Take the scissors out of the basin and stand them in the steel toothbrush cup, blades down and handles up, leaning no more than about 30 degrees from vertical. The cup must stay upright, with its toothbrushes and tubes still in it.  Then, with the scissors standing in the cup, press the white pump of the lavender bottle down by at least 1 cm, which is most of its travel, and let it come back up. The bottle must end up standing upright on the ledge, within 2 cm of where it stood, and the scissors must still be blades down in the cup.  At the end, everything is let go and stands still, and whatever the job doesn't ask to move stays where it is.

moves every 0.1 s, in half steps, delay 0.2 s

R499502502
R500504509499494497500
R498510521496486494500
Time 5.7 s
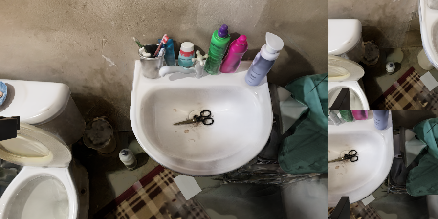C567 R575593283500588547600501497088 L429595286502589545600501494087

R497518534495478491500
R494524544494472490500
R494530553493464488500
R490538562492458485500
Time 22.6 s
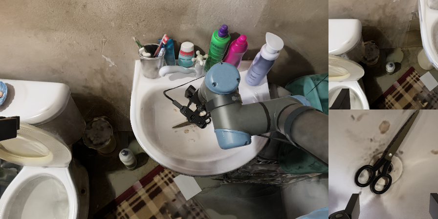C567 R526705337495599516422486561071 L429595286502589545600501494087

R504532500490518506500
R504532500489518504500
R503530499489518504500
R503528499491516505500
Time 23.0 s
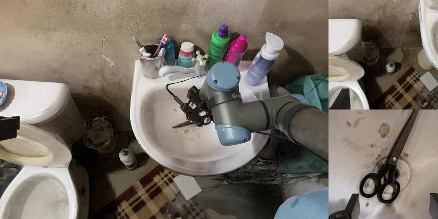C567 R527710337494599511431488571071 L429595286502589545600501494087

R503524499494514504500
R504520500495510502500
R502518501495508502500
R502518501496506503500
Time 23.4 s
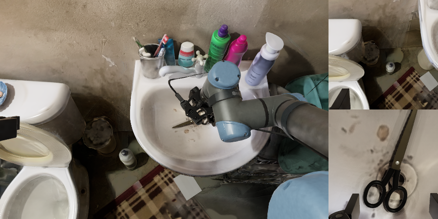C567 R527715337492600506438490578071 L429595286502589545600501494087

R500518500496506503500
R503516499497506501500
R503514499497506501500
R502512501
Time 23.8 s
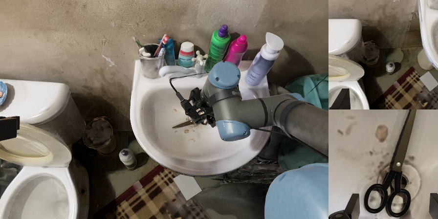C567 R528718337491600504442492581071 L429595286502589545600501494087

R501510503497504501500
R500510500
R500510500
R501508498499502502500
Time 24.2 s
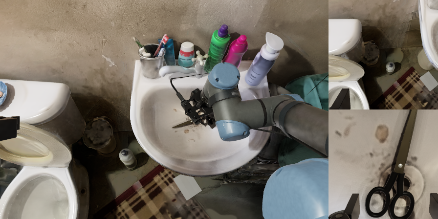C567 R528720337491600503444493582071 L429595286502589545600501494087

R501508498
R502506501
R500508500
R500506500
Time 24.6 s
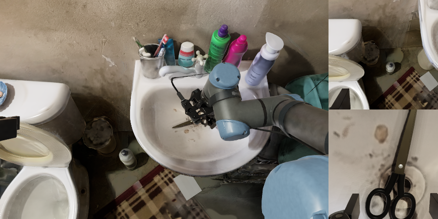C567 R528722337490599502445493583071 L429595286502589545600501494087

R500506500
R500506500
R500506500
R500506500
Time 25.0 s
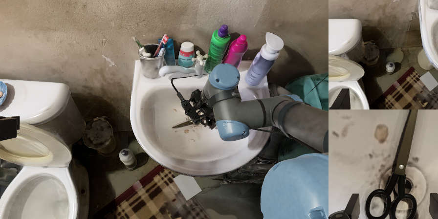C567 R528723337490599502445493583071 L429595286502589545600501494087

R502506501
R502506501
R500506500
R500506500
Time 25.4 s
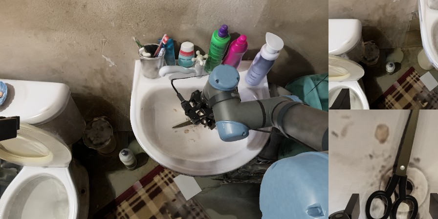C567 R528724337490599502445493583071 L429595286502589545600501494087

R500506500
hold
hold
hold
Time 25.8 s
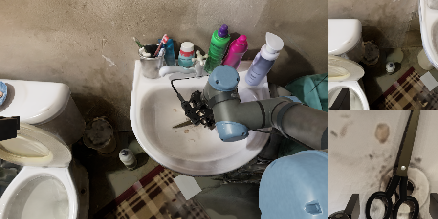C567 R528725337490599502445493583071 L429595286502589545600501494087

hold
R504504502499500497500
R506508505498498495500
R507506504
R505506503
R505506503497498496500
R507508504
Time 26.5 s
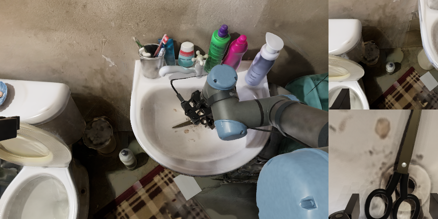C567 R529726337492600501444495583071 L429595286502589545600501494087

R507506504498498495500
R504506502
R504506504500500496500
R504506502497500496500
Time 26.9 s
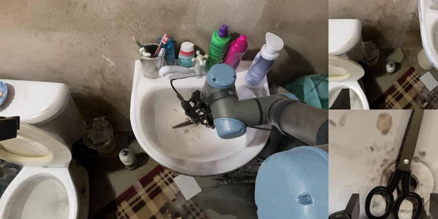C567 R530727338495600500443497582071 L429595286502589545600501494087

R502506501
R502506501
R501506503
R500500500
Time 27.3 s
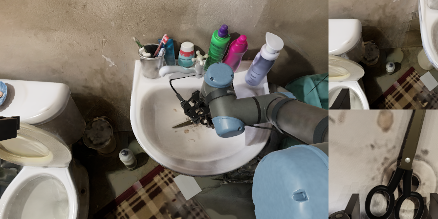C567 R530728338496600499443499582071 L429595286502589545600501494087

R500500500
hold
hold
R500498500500500500460
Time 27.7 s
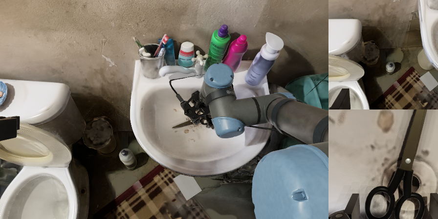C567 R530728338496600499443499582071 L429595286502589545600501494087

R500498500500500500460
R500498500500500500460
R500498500500500500460
R501498498500500500460
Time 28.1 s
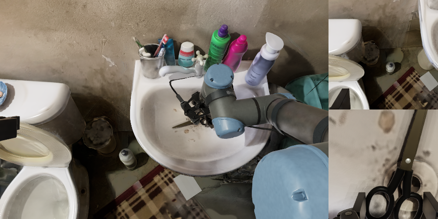C567 R530728338496600499443499582058 L429595286502589545600501494087

R502496496500500500460
R502494496500500500460
R501492494500500500461
R500494496500500500470
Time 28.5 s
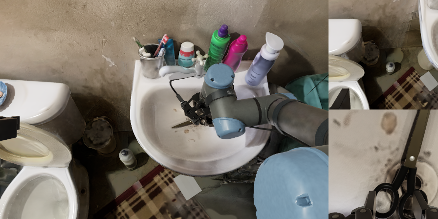C567 R530727337496600499443499582035 L429595286502589545600501494087

R501494498500500500482
hold
hold
hold
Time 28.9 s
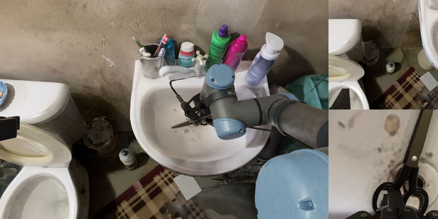C567 R530726336496600499443499582001 L429595286502589545600501494087

R500496500500500500538
R498496499500500500538
R498496499500500500537
R496498498500500500524
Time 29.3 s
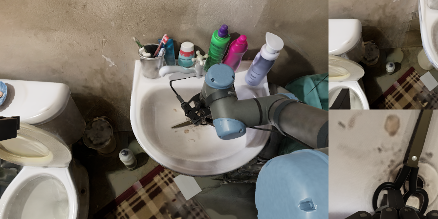C567 R530726336496600499443499582008 L429595286502589545600501494087

R496498500500502500512
R494498499
R494498499499504502500
R494498499
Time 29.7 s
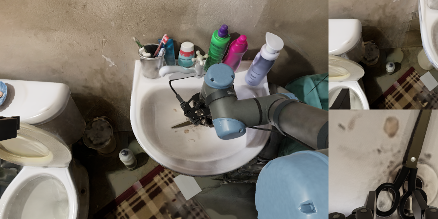C567 R530725336496600499444499583038 L429595286502589545600501494087

R493498501501504503500
R495498502
R495498502502504501500
R494500499499506502500
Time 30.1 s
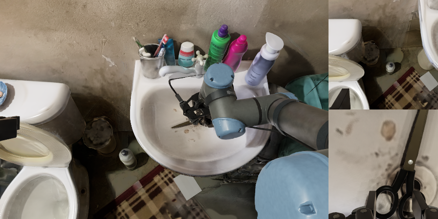C567 R529725336496600499445498584038 L429595286502589545600501494087

R494500499501506503500
R492500498501506503500
R494502499
R494502499500506500500
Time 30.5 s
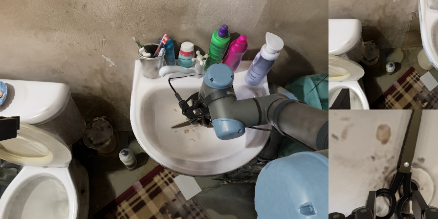C567 R528725336494600500448498586038 L429595286502589545600501494087

R494502499501506503500
R496502500
R496502500
R496502500500504500500
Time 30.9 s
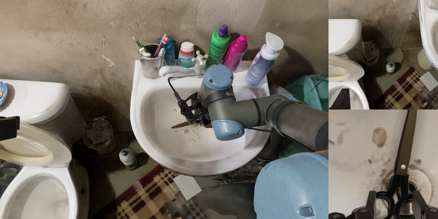C567 R527725336494600500451497587038 L429595286502589545600501494087

R494502499
R492502498499506502500
R494502499501506503500
R494502499501506503500
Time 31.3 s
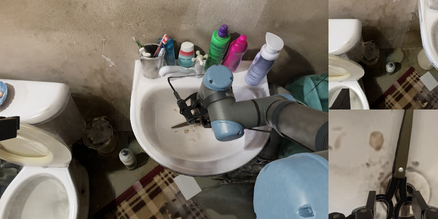C567 R526725336493600501453496588038 L429595286502589545600501494087

R496504500501506503500
R496502498
R495504497
R496504498500504500500
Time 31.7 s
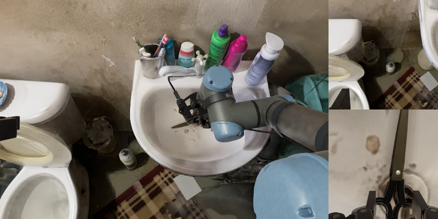C567 R525725336492600502456495590038 L429595286502589545600501494087

R494504499
R494504499499506502500
R494504499
R494502499501506503500
